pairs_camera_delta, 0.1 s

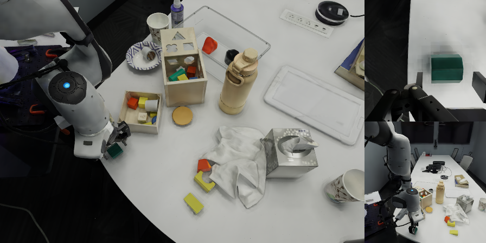R -216 91 747, 0 46 89, 75 -58 30, 67. Camera 745, 0 -45 -89

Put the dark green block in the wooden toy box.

position x=+1 y=+8 z=+14 rotation rx=+0.2 ry=+0.2 rz=+0.1 grip=-1
